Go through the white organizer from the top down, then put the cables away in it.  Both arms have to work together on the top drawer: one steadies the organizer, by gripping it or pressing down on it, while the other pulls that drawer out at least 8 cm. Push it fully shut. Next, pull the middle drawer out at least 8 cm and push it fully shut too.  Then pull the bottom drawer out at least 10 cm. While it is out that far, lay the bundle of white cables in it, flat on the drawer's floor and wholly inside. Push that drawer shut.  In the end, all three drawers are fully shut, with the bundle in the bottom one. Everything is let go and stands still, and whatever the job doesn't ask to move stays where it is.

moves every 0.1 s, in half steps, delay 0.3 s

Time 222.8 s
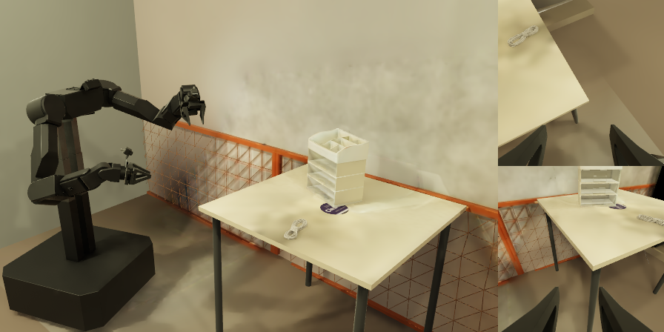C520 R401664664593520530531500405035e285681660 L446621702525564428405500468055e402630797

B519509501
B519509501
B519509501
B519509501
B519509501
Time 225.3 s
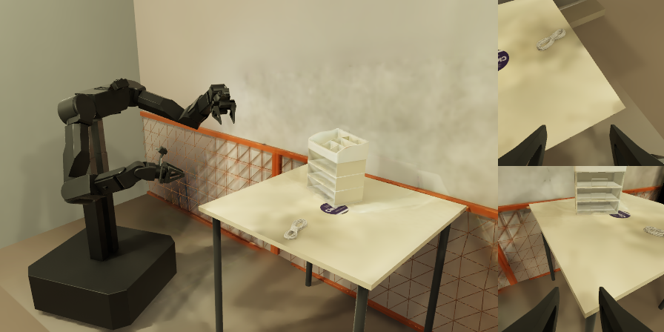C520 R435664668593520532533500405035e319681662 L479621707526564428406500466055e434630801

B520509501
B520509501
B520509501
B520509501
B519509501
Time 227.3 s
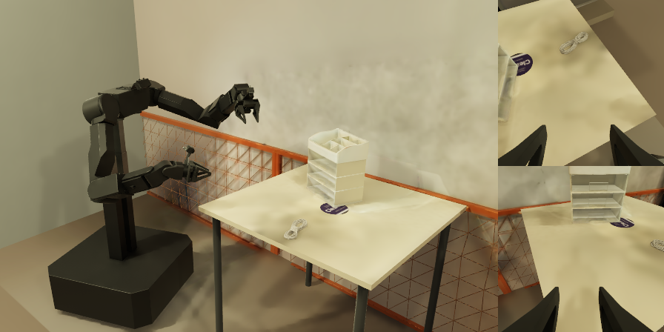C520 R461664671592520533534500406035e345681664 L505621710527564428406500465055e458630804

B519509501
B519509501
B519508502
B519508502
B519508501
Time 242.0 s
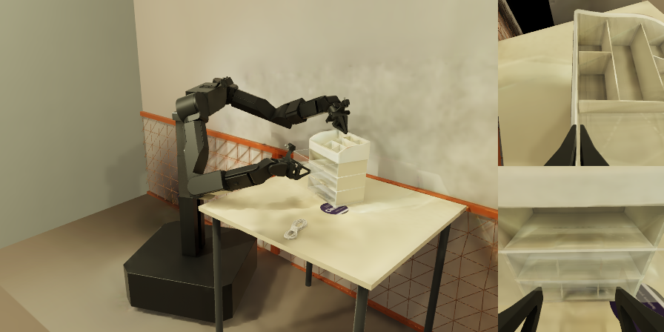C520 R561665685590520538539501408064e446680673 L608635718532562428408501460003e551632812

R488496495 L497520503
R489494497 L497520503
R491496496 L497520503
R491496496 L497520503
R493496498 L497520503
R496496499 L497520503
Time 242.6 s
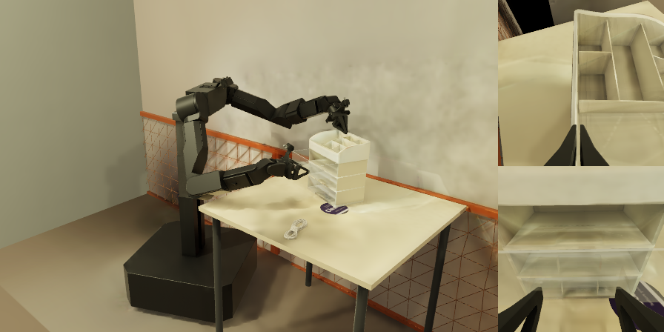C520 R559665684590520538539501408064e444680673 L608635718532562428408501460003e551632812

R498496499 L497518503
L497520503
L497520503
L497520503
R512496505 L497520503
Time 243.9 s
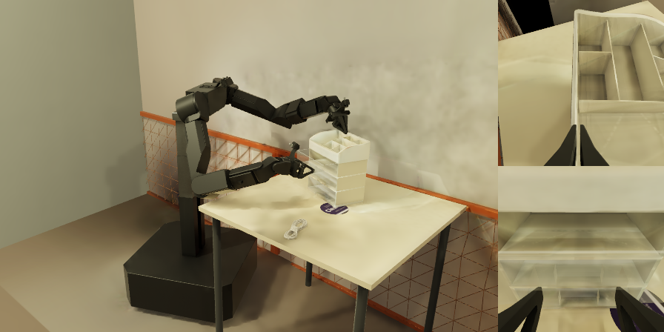C520 R566665687590522538539499408064e451680674 L608635718532562428408501460003e551632812

R530496510 L497520503
R526498509 L497520503
R526500509 L497520503
R528500511 L497520503
R528502511 L497520503
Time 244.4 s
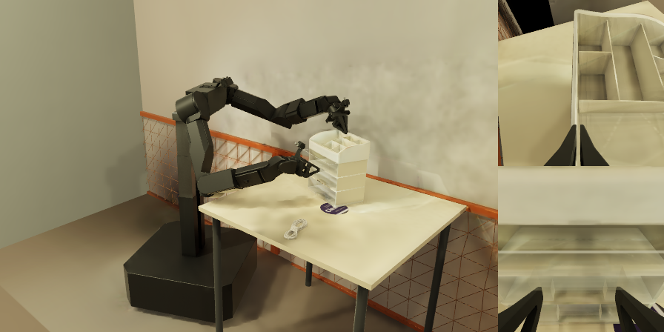C520 R572665690590521538539499408064e457679675 L608635718532562428408501460003e551632812

R528502511 L497520503
R525502507 L497520503
R518502505 L497520503
R514502504 L497520503
R513502502 L497520503
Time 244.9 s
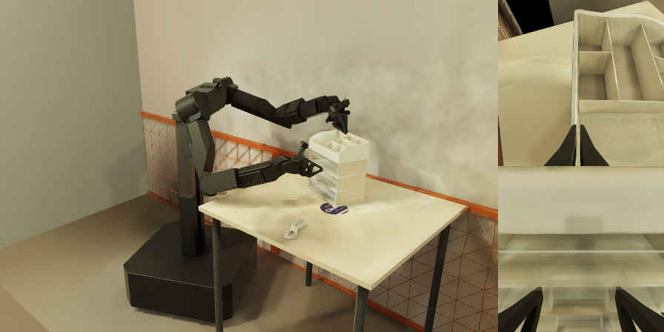C520 R576665691590521538539499408064e459679676 L608635718532562428408501460003e551632812

R513502502 L497520503
R513502502 L497520503
R509502502 L497520503
R504502501 L497520503
L497520503
L497520503
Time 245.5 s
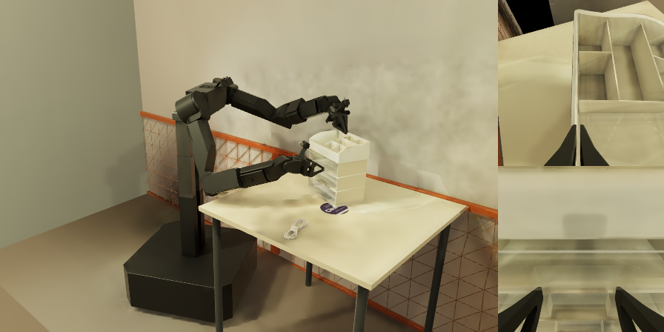C520 R577665692590521538539499408064e461679677 L608635718532562428408501460003e551632812

L497520503
L497520503
L497520503
R504500501499502502500 L497520503
R509500504 L497520503
R511500503 L497520503
R509500504 L497520503
R509502504500500500496 L497520503
R511502503 L497520503
R511502503 L497520503
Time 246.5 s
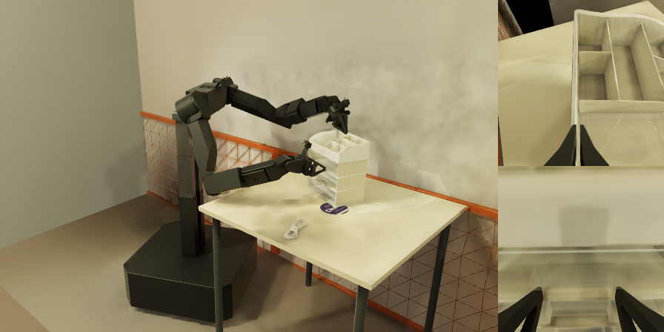C520 R579665693590522538538500408064e463679678 L608635718532562428408501460003e551632812

R511500501 L497518503
R511498501 L497520503
R500500500 L497520503
R500500500 L497520503
L497518503
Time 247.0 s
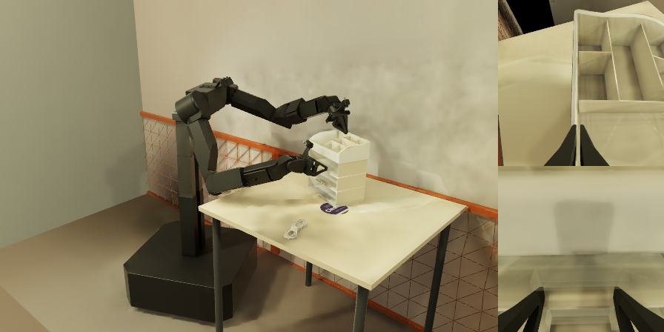C520 R581665693590521538538500408061e464679678 L608635718532562428409500460003e551632812

L497520503
R500502500500500500492 L497520503
R500504500500500500492 L497520503
R485504492500500500485 L497520503
R472506483500502500485 L494520502
R452512472501502502486 L494520502
R439514461499504502495 L494520502
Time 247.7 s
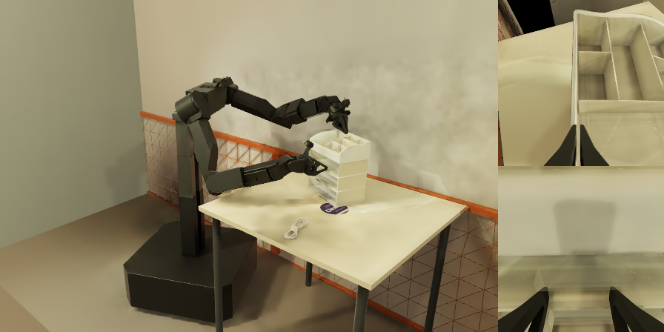C520 R581665695590521539540500408050e463679678 L609635718532562428409500459003e551632812

R439544461495504504500 L494520502
R446564472 L495520504
R458566479 L494520502
R473570479497500505500 L494520502
R484564480 L494520502
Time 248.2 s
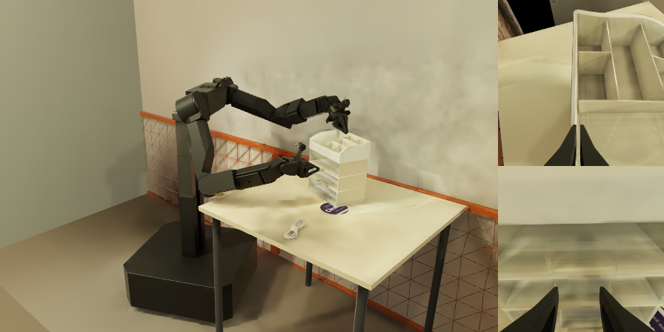C520 R571669691590518539539500408036e456681677 L609635718532562428409501459003e551632812

R488568479498504509500 L494520502
R497552488498502509500 L495520504
R510530497498502507500 L494520502
R510520499498502507500 L494520502
R514510504 L494520502
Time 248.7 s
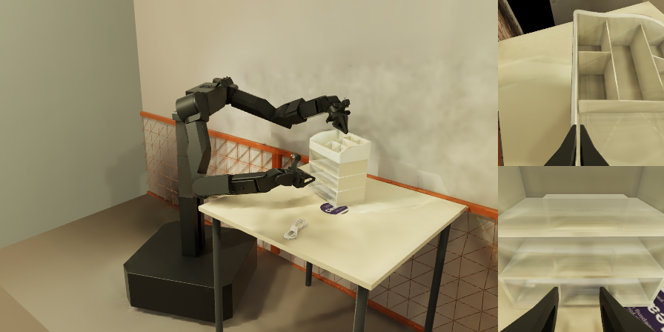C520 R569679689590519538539500408036e452682677 L609635718532562428409501459003e551632812

R514510504 L495520504
R513514502 L495520504
R511512501 L494520502
R510512499 L494518502
R510512499 L494520502
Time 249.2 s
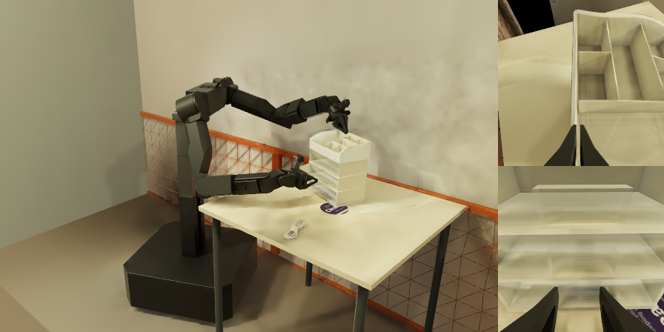C520 R573679691590519538539500408036e454682678 L609635718532562428409501459003e551632812

R511512501 L495520504
R509514502 L495520504
R504514499 L494520502
R499514496 L494520502
R496514495 L495520504
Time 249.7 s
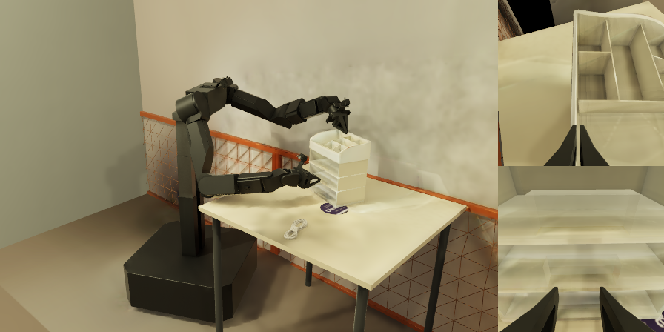C520 R576679692590519538539500408036e457682679 L609635718532562428409501459003e551632812

R496514495 L494520502
R496514495 L494520502
R496514495 L494520502
R496512495 L494520502
R496510495 L495520504
R497508497 L495520504
R498506499 L495520504
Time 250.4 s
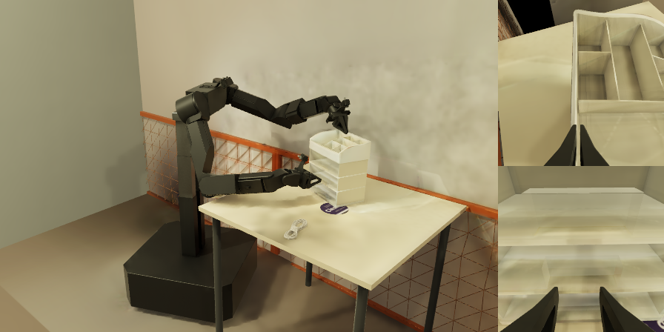C520 R576679692590520538539500408036e457682679 L609635718532562428409501459003e551632812

R497502497 L494520502
L494518502
L494520502
L495520504
R504502499 L495520504
R511504501500498500500 L495520504
R511506503 L494520502
R509502502 L494520502
R507492502 L494520502
R507492502 L494520502
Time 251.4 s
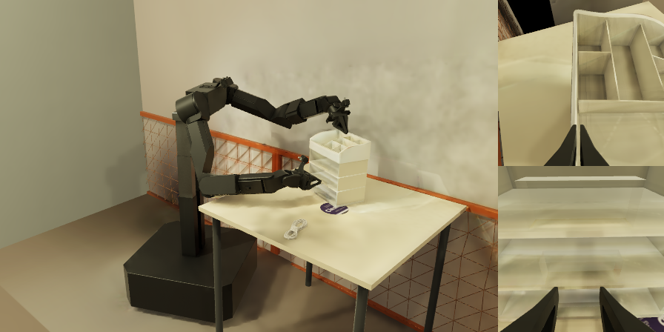C520 R576682691590522538539501408036e458682679 L609635718532562428409501459003e551632812

R507492502 L494520502
R505496503 L495520504
R501500504 L495520504
L494518502
L494520502
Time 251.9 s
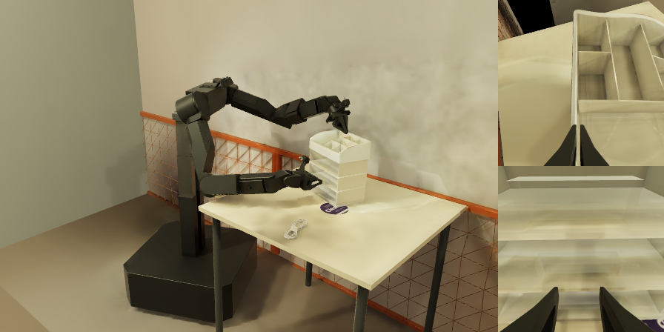C520 R577681691590521538539500408036e459681678 L609635718532562428409501459003e551632812

L494520502
R503498503499498498500 L494518502
R506496505 L495520504
R512498505 L494520502
R514498506 L494520502
R515500508 L494520502
R513502509 L494520502
R512502505 L495520504
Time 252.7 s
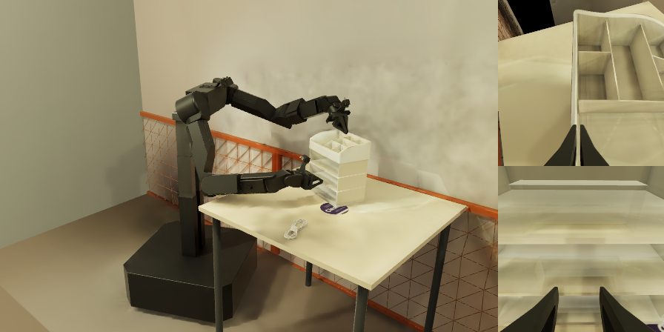C520 R579680692590521539540499408036e460681678 L609635718532562428409501459003e551632812

R512502505 L495520504
R512502507 L494520502
R512504507 L494518502
R512504507 L494520502
R512504507 L495520504
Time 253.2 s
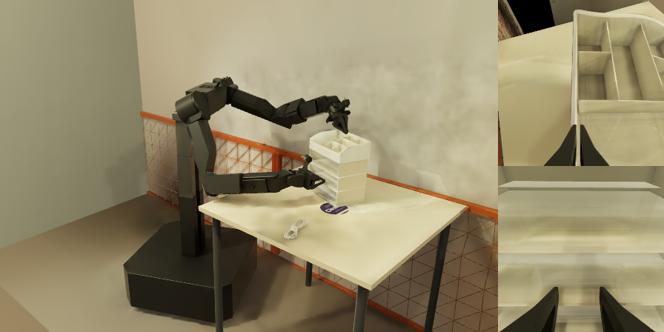C520 R581681693590521539540499408036e462681679 L609635718532562428409501459003e551632812

R500500500 L494520502
R500500500 L494518502
L494520500
L494520500
R502498499500500500515 L494520502
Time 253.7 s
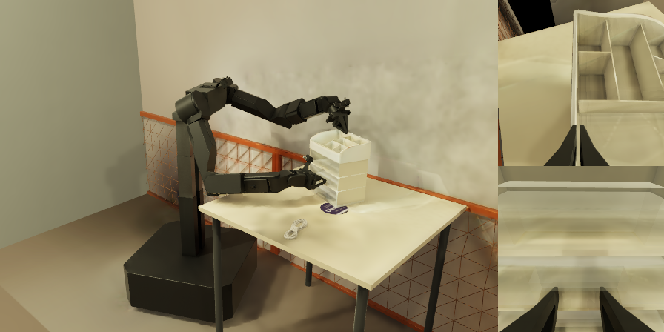C520 R581681693590520539540499408036e463680679 L609635718532562429409500459003e551632812

R502498499502500499515 L494520500
R502500499502500499531 L494520500
R502500501502500499521 L494520500
R494500502500498500512 L494520502
R488500495 L494520500
R466500485 L494520502
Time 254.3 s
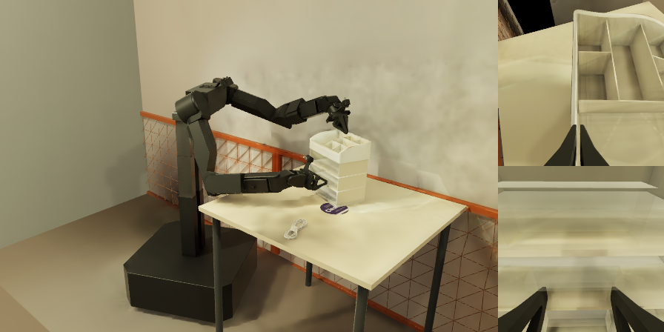C520 R581681693590520539540499409064e462680679 L609635718532562428409501459003e551632812

R450498477 L494520502
R433500469 L494520502
R435498471 L494520502
R450498477 L494520502
R457498481 L494520502
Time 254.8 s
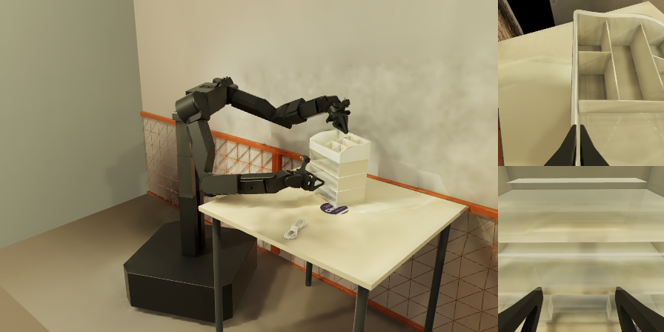C520 R575681690589520540541500409064e458681678 L609635718532562428409501460003e551632813

R462498484 L494520502
R462498484 L494520502
R469498486 L494520502
R476498488 L494518502
R478498490 L494520502
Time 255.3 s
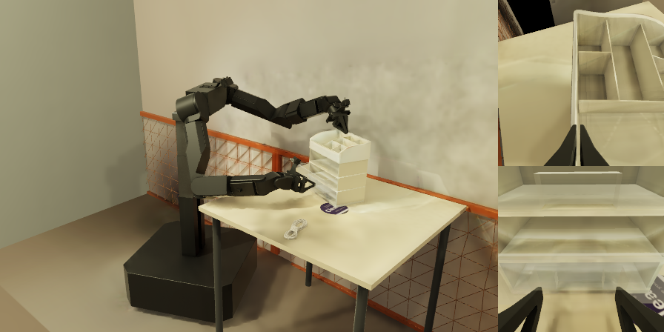C520 R566681686589520540541500409064e448681675 L609635718532562428409501460003e551632813

R478498490 L494520502
R476498490 L494518502
R476498490 L494520502
R481498493 L494518502
R486498494 L494520502
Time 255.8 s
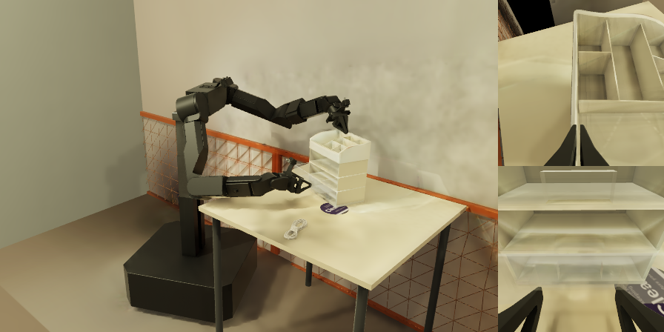C520 R562681685589520540541500409064e445681674 L609635718532562428409501460003e551632813

R488498495 L494520502
R491498496 L494520502
R491498496 L494518502
R491498496 L494520502
R491498496 L494520502
R493498498 L494520502
L494520502
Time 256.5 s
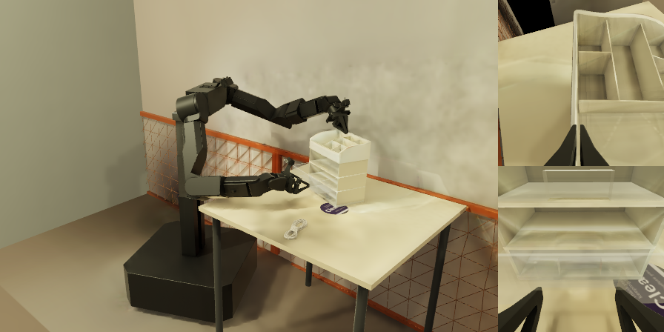C520 R560681684590520540541500409064e443681674 L609635718532562428409501460003e551632813

L494520502
L494520502
L494520502
L494520502
R512498505 L494518502
R522498510 L494520502
R545496520 L494520502
R564496527 L494520502
R555492526 L494520502
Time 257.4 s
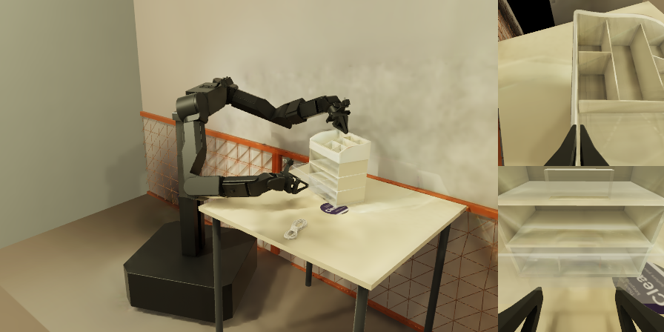C520 R560681684589521540541499409064e444681674 L609635718532562428409501460003e551632813

R545496518 L494518502
R542496517 L494520502
R548494522 L494520502
R540494518 L494520502
R531496512 L494520502
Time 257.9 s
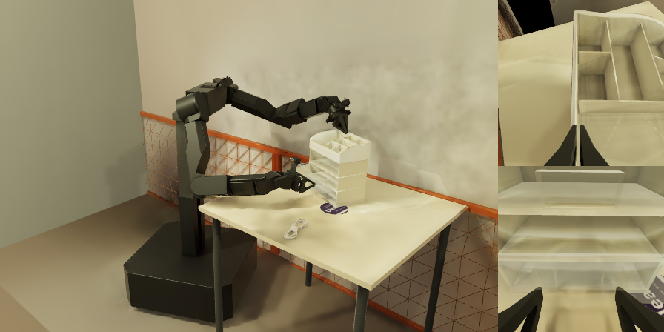C520 R570681688589522540541498409064e451681676 L609635718532562428409501460003e551632813

R526496511 L494520502
R526498511 L494520502
R529498513 L494520502
R529498513 L494520502
R529500513 L494520502
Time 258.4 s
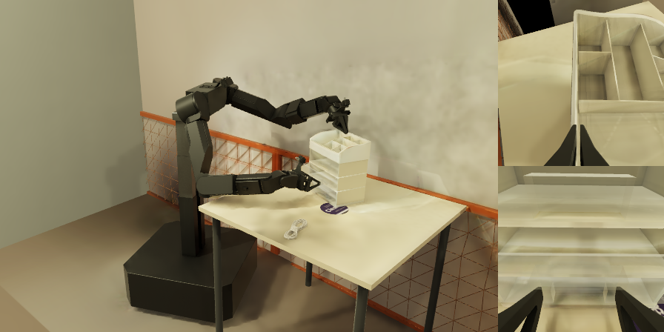C520 R574681690589521540541499409064e456681677 L609635718532562428409501460003e551632813

R526500511 L494520502
R519500509 L494518502
R514500506 L494520502
R512500505 L494520502
R512500505 L494520502
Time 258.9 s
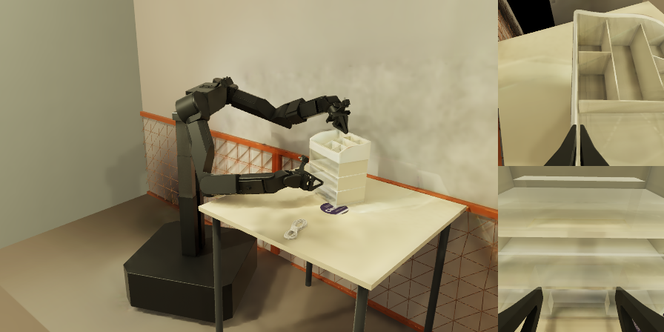C520 R577681691589521540541499409064e458681678 L609635718532562428409501460003e551632813

R512500505 L494520502
R509500504 L494520502
R507500502 L494520502
L494520502
L494520502
L494520502
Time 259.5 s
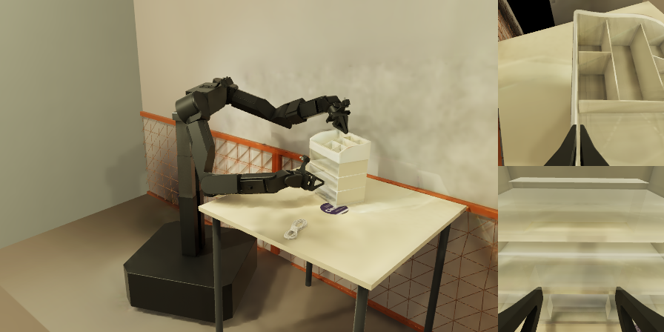C520 R578681692589521540541499409064e460681678 L609635718532562428409501460003e551632813

L494520502
R504498501 L494520502
R509498504501502502500 L494520502
R512496505 L494518502
R510498505 L494520502
R509498504499500498496 L494520502
R511498503 L494520502
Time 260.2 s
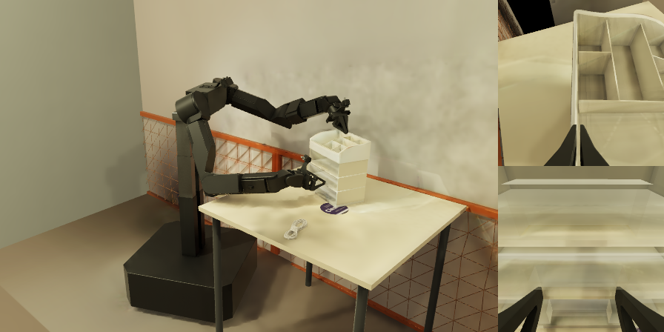C520 R579681692590521539540500408064e461681679 L609635718532562428409501460003e551632813

R511498503 L494520502
R511498501 L494518502
R511496503 L494520502
R512496507 L494520502
R500500500 L494520500
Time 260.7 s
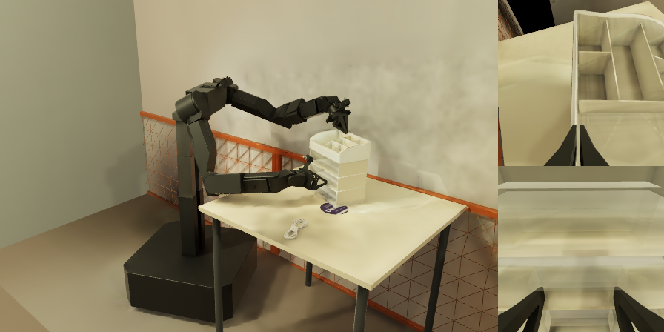C520 R581681693590521539540500408061e463681679 L609635718532562428409501459003e551632813

R500500500 L492520500
R498500499 L491520498
R496502499 L491520498
R494500500 L491518498
R494502500 L491520498
R494506500501500502492 L491520498
R494506500501500502492 L491520498
R481508491500500500485 L491520498
R468508482498502501485 L491520498
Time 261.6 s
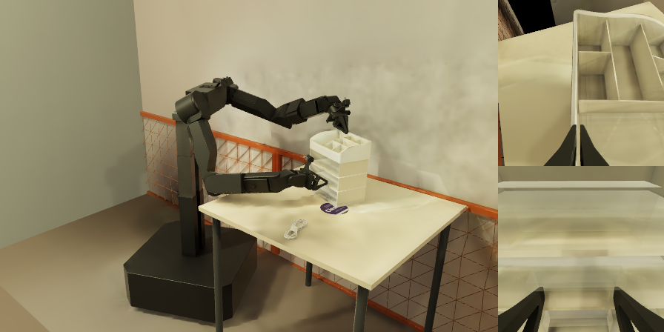C520 R582681693590521539540500408059e463680679 L609635718532562429409501459003e551632813

R450510471499502502485 L491520498
R436514464497502503495 L491520498
R439542468493500510500 L491520498
R446562478492498515500 L491520498
R458558485493500512500 L491520498
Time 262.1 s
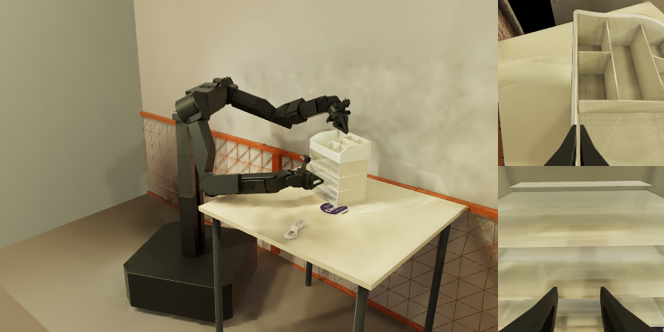C520 R575682690590522539540500408036e458681678 L609635718532562429409501459003e551632813

R469564488494500514500 L491518498
R477568492492498517500 L491518498
R485558492494500514500 L491520498
R498540494495500510500 L491520498
R511522501497500505500 L491518498
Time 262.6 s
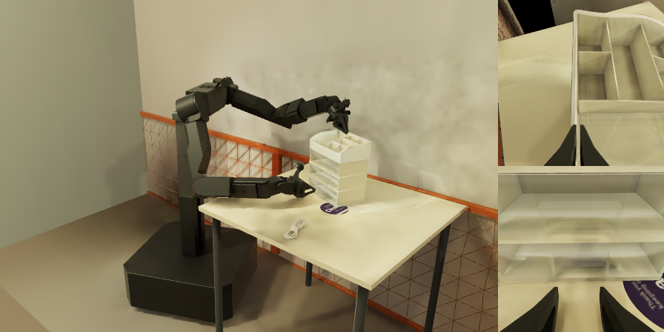C520 R569692689587530539540500409036e452682677 L609635718532562429409501459003e551632813

R509516504 L491520498
R512506507 L491518498
R511508509 L491520498
R513510509 L491518498
R510508507 L491520498
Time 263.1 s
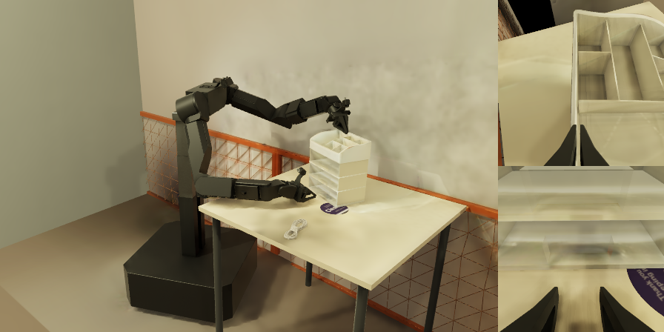C520 R571696688586533538540500408036e454681677 L609635718532562429409501459003e551632813

R508510506 L491520498
R508512506 L491518498
R510510507 L491518498
R508508506 L491520498
R501508504 L491520498
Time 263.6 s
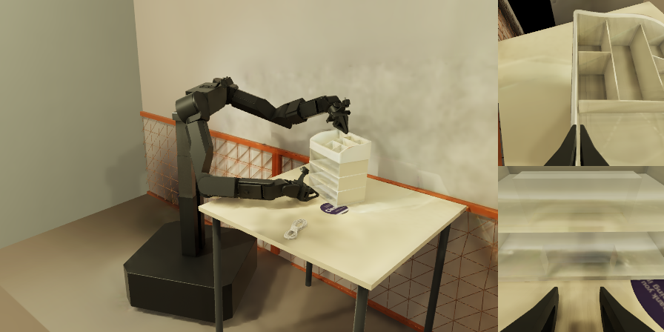C520 R575696690586534538540500408036e457681678 L609635718532562429409501459003e551632813

R496512501 L491520498
R496512499 L491520498
R496512499 L491520498
R496510501 L491518498
R496508501 L491520498
R496506501 L491518498
